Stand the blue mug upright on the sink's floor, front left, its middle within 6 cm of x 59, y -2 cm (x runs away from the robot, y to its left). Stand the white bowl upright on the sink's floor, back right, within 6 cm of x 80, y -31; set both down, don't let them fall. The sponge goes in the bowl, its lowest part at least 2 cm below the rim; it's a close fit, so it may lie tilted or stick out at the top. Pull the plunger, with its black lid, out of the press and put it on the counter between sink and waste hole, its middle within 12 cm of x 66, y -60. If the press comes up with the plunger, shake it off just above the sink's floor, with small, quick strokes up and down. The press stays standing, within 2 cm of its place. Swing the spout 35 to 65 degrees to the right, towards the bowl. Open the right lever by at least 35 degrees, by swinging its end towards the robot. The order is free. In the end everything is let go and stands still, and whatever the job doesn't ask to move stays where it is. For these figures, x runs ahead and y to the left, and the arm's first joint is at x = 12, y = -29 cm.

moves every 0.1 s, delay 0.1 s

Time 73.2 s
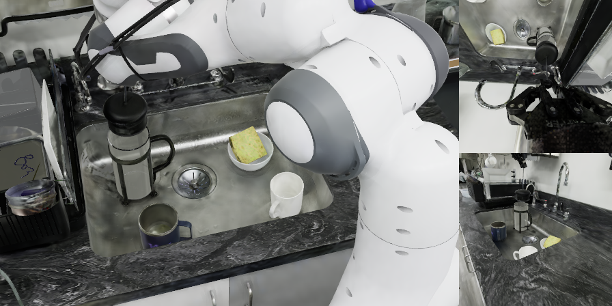C548 R447684478485589543406500467026e534603363

R553496491
R557505489499497500490
R557507487499497500490
R555505487500496501490
R554504487501496502490
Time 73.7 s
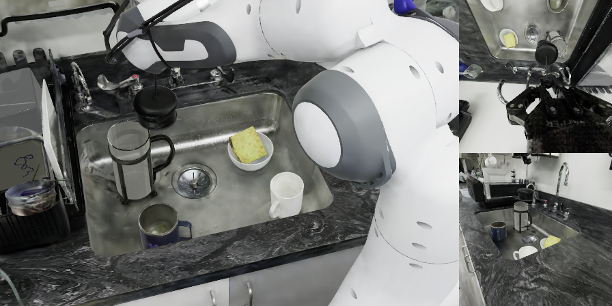C548 R464681479487590542405502468026e541600358

R553503487501497502490
R553503488501497502490
R553504489501498502490
R552504490502498502490
R552504491502499502490
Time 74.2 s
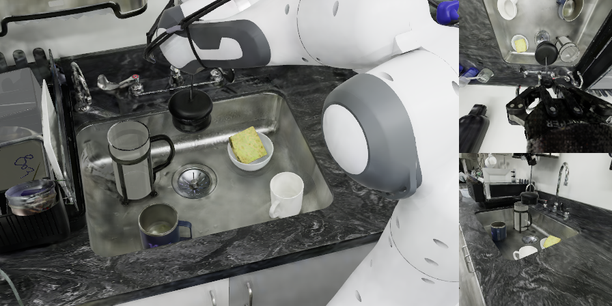C548 R483683479488590541405502469026e548598352

R551505492502499503490
R550505493502500503490
R550505494502500502490
R549505495502501502490
R548505497502501502490
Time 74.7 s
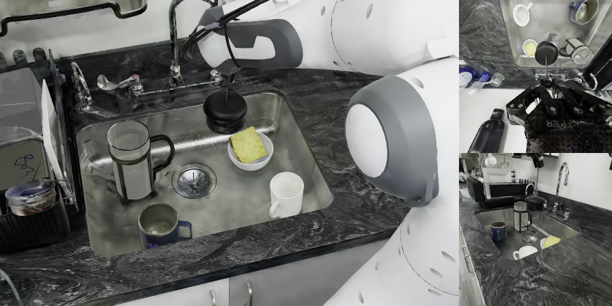C548 R502685480490590542404501473026e554597348

R548505498502502502490
R548506499503502502490
R547506499503503502490
R547506500503503502490
R546506500502503502490
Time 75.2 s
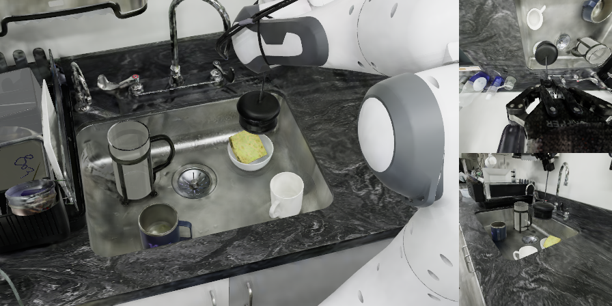C548 R520687483492590543402501480026e557597346

R546506500502503502490
R546505501503503502490
R546506502503503501490
R546506502503503501490
R545507503503503501490
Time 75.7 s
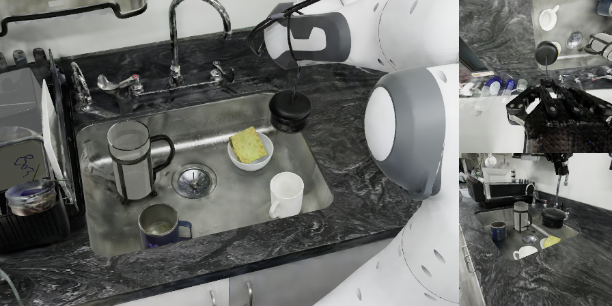C548 R539689486496590543401501489026e559597346

R545508504503504501490
R545509506502504501490
R545510507502504501490
R546510508502504500490
R546509510503504500490
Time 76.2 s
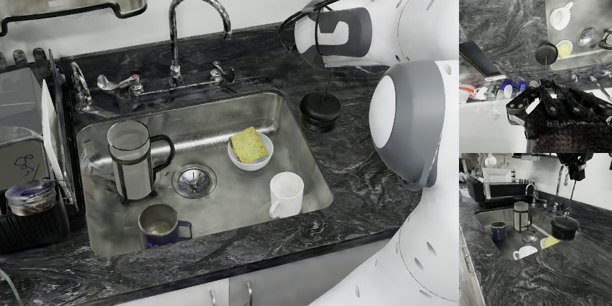C548 R556692487499590543400500497026e560598347

R547508512503504500490
R547507513503504500490
R548507514502504499490
R548507515502504499490
R538518514502503499490
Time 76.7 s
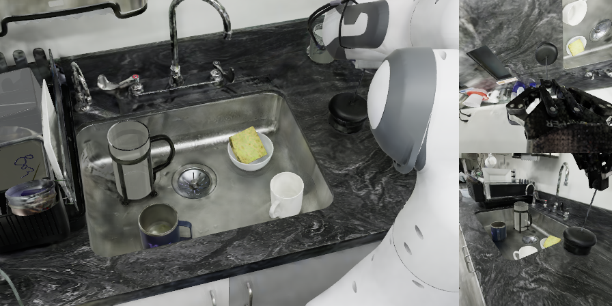C548 R574695489502590543400499506026e560598351

R529529512502501499490
R517535509502500498490
R510537507502499498490
R506529505502499498490
R504521502503498498490
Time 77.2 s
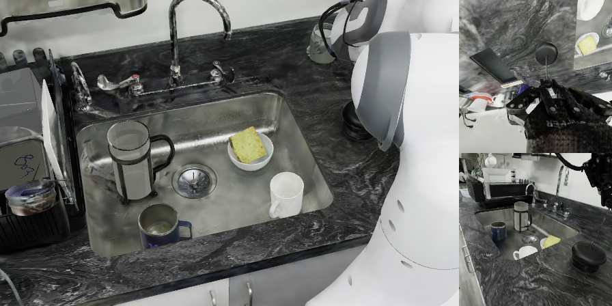C548 R582705492503590543400499509026e558600360

R502511500503498499490
R501505499503498499490
R499501498503498500490
R499500498503498500490
R499500498503498500490
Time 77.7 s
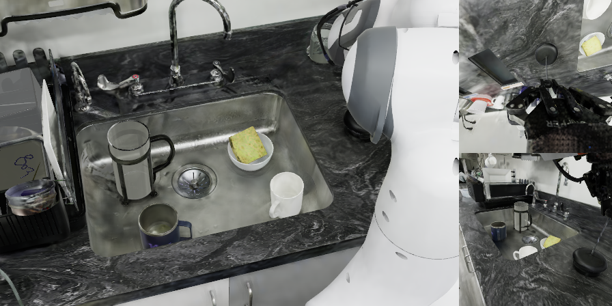C548 R583709493504590543400500510026e556601363

R499500498503498499490
R499501497502498499529
R500501496501498500529
R500500496501499500529
R501499496500500501521
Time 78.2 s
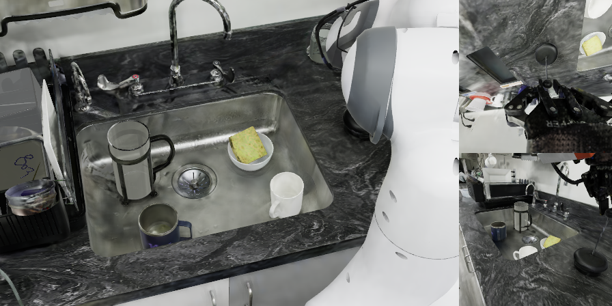C548 R582709494504589545400501508038e556601363

R500499496500500501512
R499499497
R499499498
hold
hold
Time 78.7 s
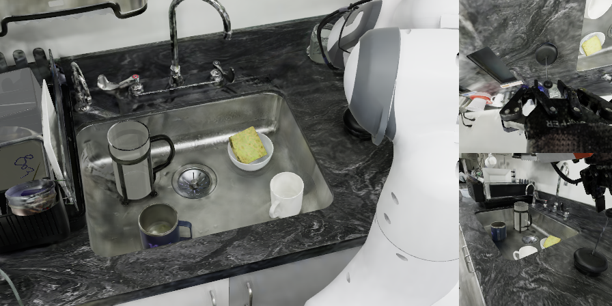C548 R583708493504589546400500508055e557600362

hold
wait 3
R499483491
R499466482
R498449473
R498439465
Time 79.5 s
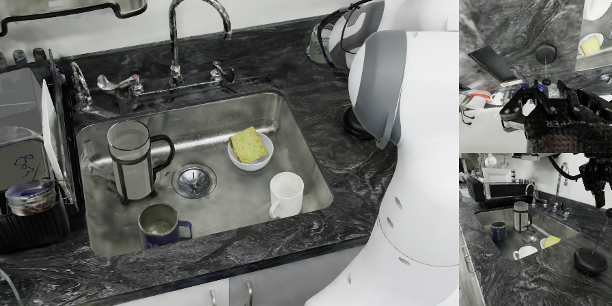C548 R582704492504589546400501506055e558600359

R499454470
R499473478
R499492487
R499503493498503500500
R500506497498503499500
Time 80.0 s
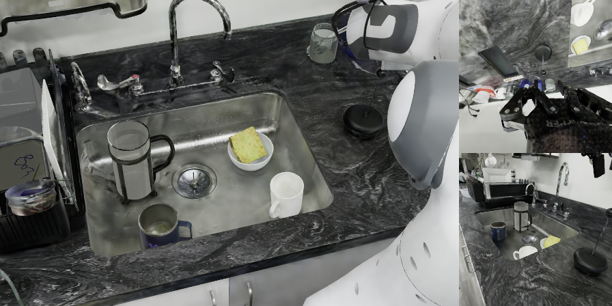C548 R582689484502588547400499505055e564598343

R501505499498503499500
R502503500499503499500
R502502501
R502501501
R502501502
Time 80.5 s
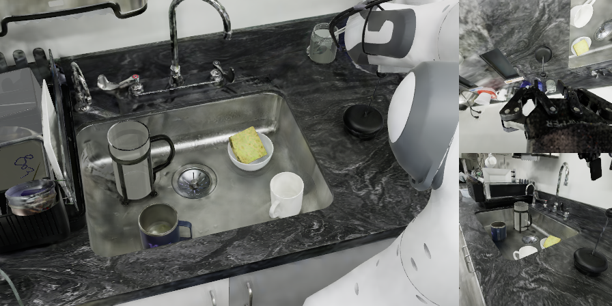C548 R582691483503589546400500507055e564598343

R501501502
hold
hold
R501499502
R501498502
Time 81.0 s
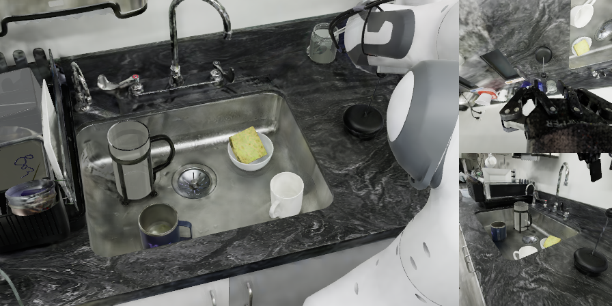C548 R582691483504589545400500508055e564598343

R501498502
R501498502
R500498502
R500499502
R500499501
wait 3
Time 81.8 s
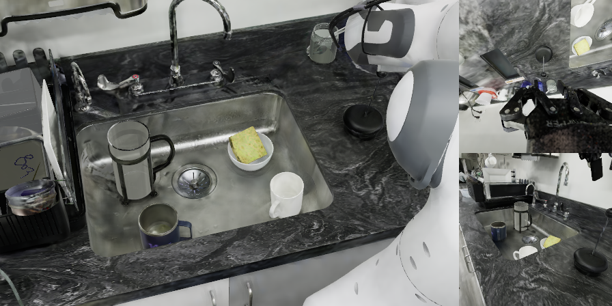C548 R582691484504589546400500508055e564598343

hold
hold
hold
hold
hold
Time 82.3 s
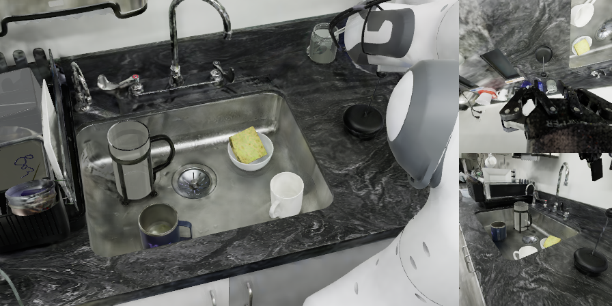C548 R582691484504589546400500508055e564598343

done
